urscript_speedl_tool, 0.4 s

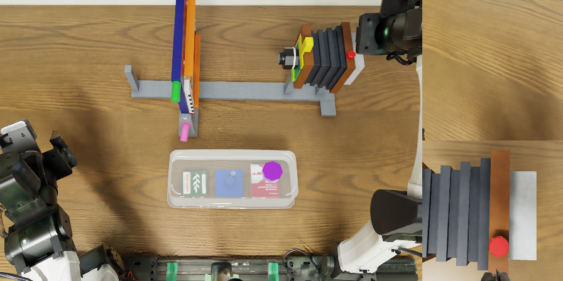R 300 561 401, 1 85 53, 100 -1 -1, 0. L -339 663 221, -37 50 79, 91 1 42, 70. Camera 890, 1 94 33, 100 -1 0

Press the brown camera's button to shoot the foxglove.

speedl(in_tool([-0.014, 0.007, 0.093, -0.01, -0.02, 0.03]), a=5) # right
rq_move(255) # right
speedl(in_tool([0.000, 0.000, 0.000, 0.00, 0.00, 0.00]), a=5) # left
rq_move(67) # left
